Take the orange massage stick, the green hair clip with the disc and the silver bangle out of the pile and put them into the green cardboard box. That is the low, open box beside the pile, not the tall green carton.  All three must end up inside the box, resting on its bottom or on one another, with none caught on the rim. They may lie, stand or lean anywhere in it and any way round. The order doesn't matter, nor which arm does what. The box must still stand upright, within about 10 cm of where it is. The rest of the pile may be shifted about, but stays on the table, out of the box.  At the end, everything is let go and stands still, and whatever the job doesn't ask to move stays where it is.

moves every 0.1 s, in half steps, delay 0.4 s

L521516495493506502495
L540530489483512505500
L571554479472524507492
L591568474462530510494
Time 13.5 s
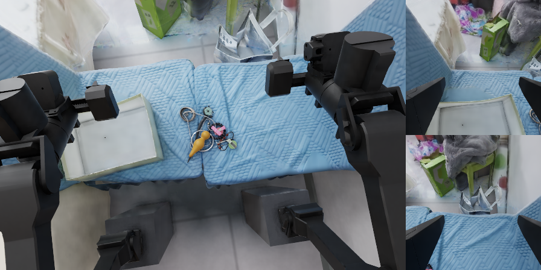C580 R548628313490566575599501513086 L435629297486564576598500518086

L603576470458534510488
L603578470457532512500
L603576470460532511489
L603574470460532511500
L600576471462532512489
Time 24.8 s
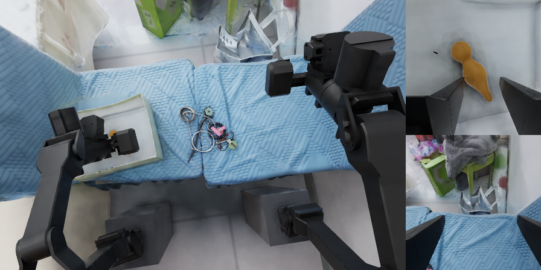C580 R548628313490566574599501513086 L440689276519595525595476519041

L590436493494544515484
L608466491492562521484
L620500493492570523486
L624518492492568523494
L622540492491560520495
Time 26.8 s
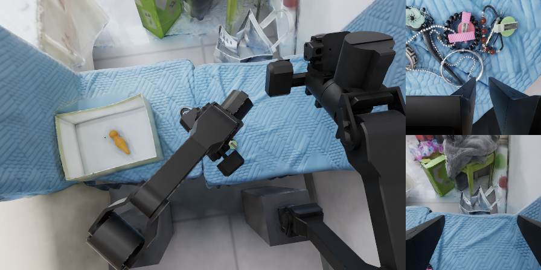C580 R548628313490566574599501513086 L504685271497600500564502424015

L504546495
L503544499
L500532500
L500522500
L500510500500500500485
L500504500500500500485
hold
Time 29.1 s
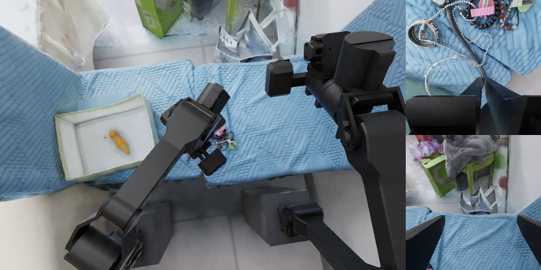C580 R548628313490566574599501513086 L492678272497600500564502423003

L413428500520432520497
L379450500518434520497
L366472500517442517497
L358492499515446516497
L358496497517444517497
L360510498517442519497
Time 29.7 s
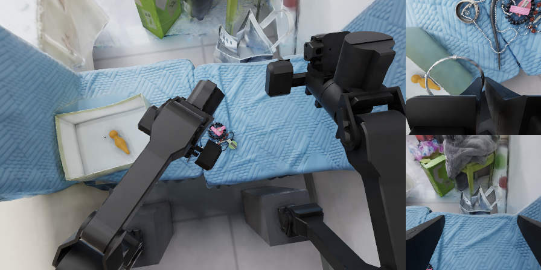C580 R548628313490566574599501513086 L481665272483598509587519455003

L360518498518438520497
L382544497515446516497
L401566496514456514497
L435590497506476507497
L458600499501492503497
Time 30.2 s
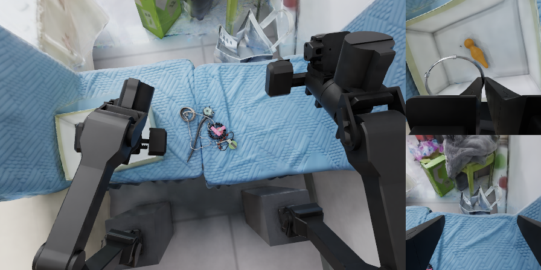C580 R548628313490566574599501513086 L446664272463593509593536505003

L481602499
L494596500
L500570500
L500546500
L500522500500500500514
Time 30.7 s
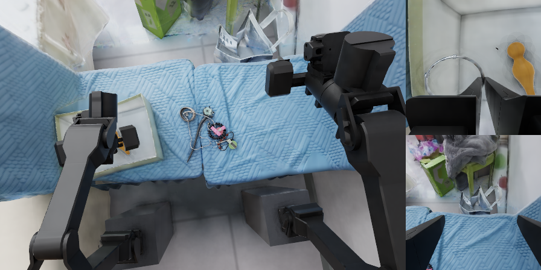C580 R548628313490566574599501513086 L427683272454589505585542531003

L500508500500500500510
L500500500500500500509
hold
hold
hold
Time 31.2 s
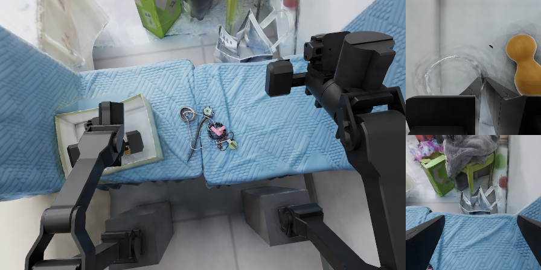C580 R548628313490566574599501513086 L427696272454589505586542530010

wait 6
L500470500
L500440500
L509398499
L520372499
L555376501503494492506
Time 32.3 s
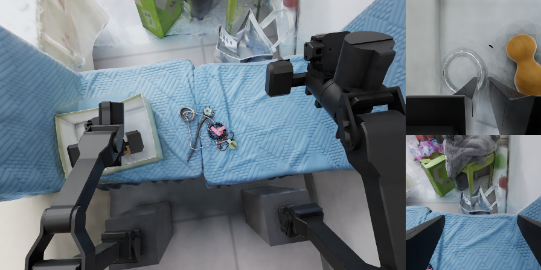C580 R548628313490566574599501513086 L427695272454589506586542530011

L585394499501488485506
L620434504505480476511
L637466504506478472508
L646494503504478472512
L647504505505478474507
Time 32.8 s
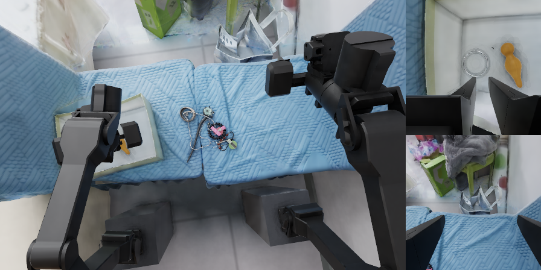C580 R548628313490566574599501513086 L434669273456590505586540532016

L645520504505478474510
L643528506505478474505
L640540507503480474500
L638548506503480475500
L635558505505480476500
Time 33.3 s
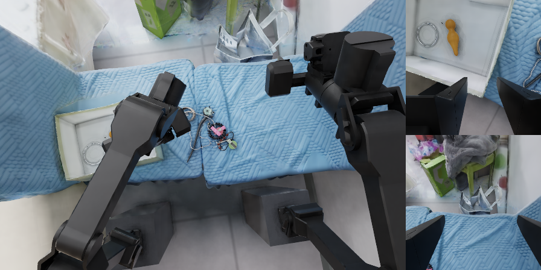C580 R548628313490566574599501513086 L469663274476597503584520550034

L633564504505480476500
L614560503504482478500
L599552502503484480500
L567536503503488486500
L544524501501492492500
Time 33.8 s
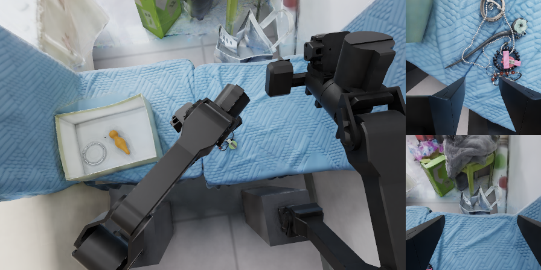C580 R548628313490566574599501513086 L504675276495600504576501565038

L521510501
L508504501
hold
hold
hold
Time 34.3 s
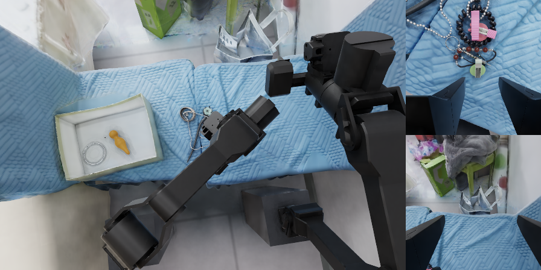C580 R548628313490566574599501513086 L522685276507600507568491573038

L500518500495506507500
L501536496491512514500
L501546496488510515500
L501544496486504514500
L500532500490500509500
L498520499493500506500
L498510499497500503461
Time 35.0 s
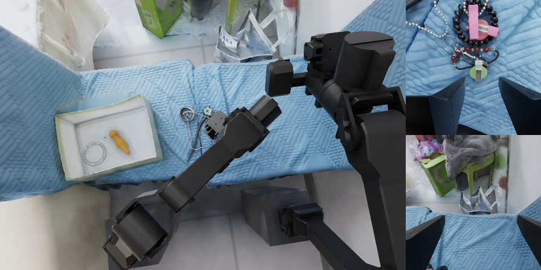C580 R548628313490566574599501513086 L523690276502600502571497570038

L500504500499500502461
L500502500500500500476
L500500500500500500480
L500500500500500500480
L501502498500500500480
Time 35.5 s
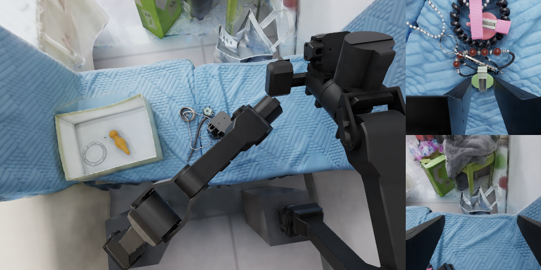C580 R548628313490566574599501513086 L523696275495600496572506569022

L500480500504500495490
L500462500510500491490
L480436501513500488490
L456420503513500488490
L435434504505500493490
L423454501497500503490
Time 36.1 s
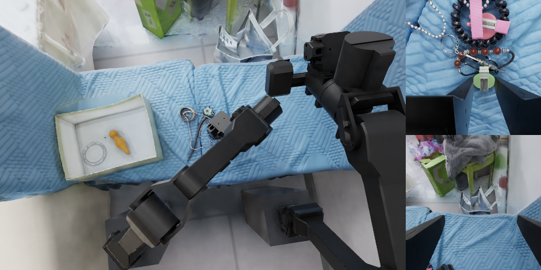C580 R548628313490566574599501513086 L523694275497600498572504569020

L451480499496500505490
L485492501
hold
hold
hold
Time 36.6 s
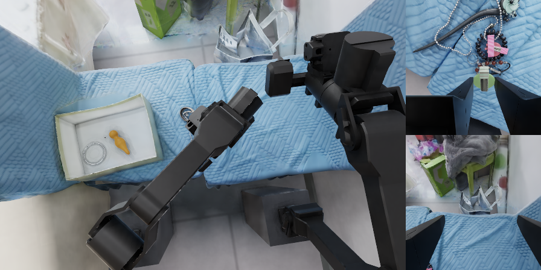C580 R548628313490566574599501513086 L512680276503600503572496570020

L478488496499506502490
L453476494499510504490
L418456491499516508490
L396446487500520513490
L382444484500522513490
L377450482497522514490
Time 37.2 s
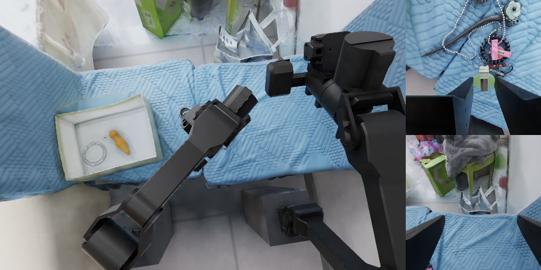C580 R548628313490566574599501513086 L507677276502600502573497568020

L374458484498522512490
L370464482499524515490
L370476482499526515490
L368486483499528515490
L372512483496528516490
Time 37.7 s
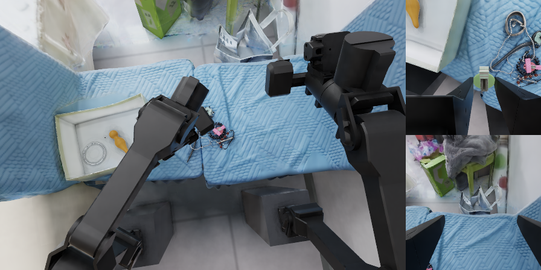C580 R548628313490566574599501513086 L480665273493600501584506554020

L378530485498530518490
L408560490494520511490
L433578490490510503490
L462596493488502498490
L478602496489500496490
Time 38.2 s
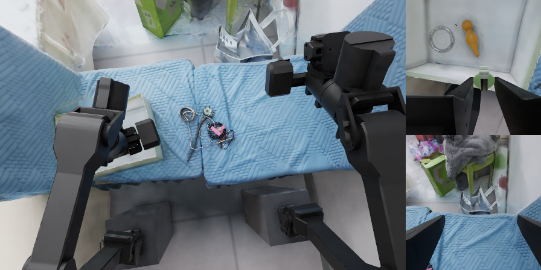C580 R548628313490566574599501513086 L447662268482598502593517533020

L492596499491500497490
L498590499492500497490
L501564498
L500542500496500499490
L499518502498500499515
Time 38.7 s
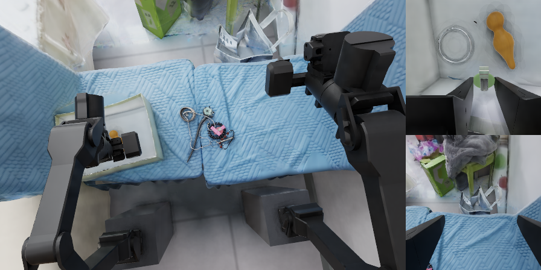C580 R548628313490566574599501513086 L435684266481598495595520525020

L500506500500500500515
L502500501502500501514
hold
hold
hold
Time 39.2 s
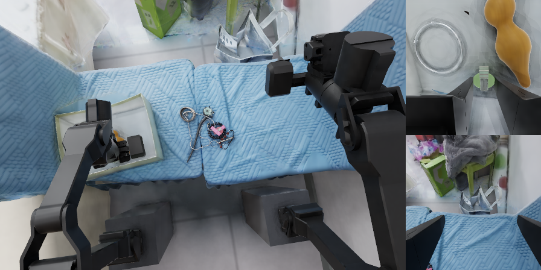C580 R548628313490566574599501513086 L435696265482598491595520525020

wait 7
L498478499
L500456500
L500418500503502499500
L499394502505502498500
L501380509508500496500
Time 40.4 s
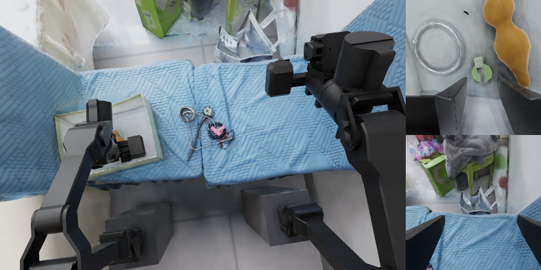C580 R548628313490566574599501513086 L435695265482598492595520524034

L502380511507500498500
L503388531524502492525
L506398547541504487525
L507426545537502486523
L505448534527502491507
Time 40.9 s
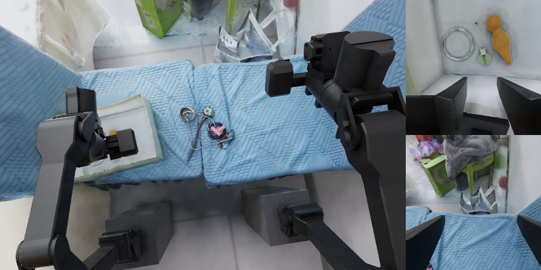C580 R548628313490566574599501513086 L435672267483598495595518525034

L503476516512500496506
L502492507
hold
hold
hold
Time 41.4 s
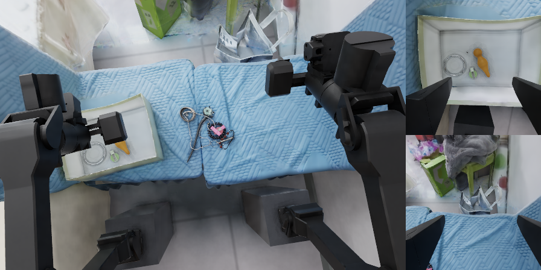C580 R548628313490566574599501513086 L436653276491598520596503526071

hold
hold
hold
hold
hold
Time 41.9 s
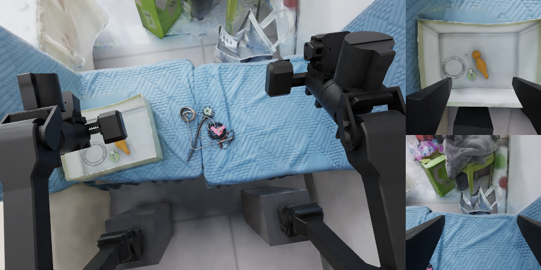C580 R548628313490566574599501513086 L436653276491597521596503526071

hold
hold
hold
hold
hold
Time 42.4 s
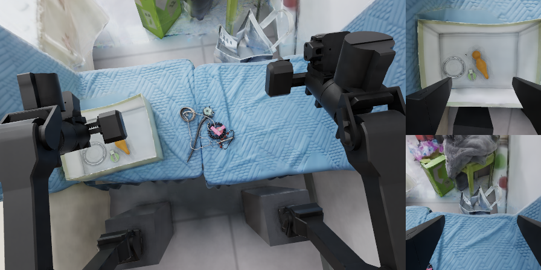C580 R548628313490566574599501513086 L436653276491597521596503526071

hold
hold
hold
hold
hold
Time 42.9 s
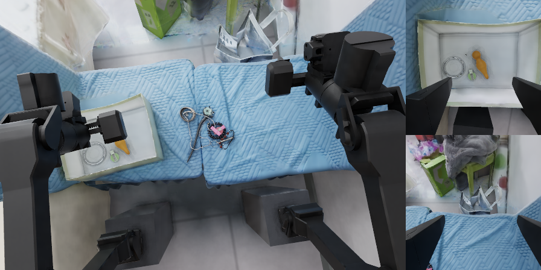C580 R548628313490566574599501513086 L436653276491597521596503526071

done
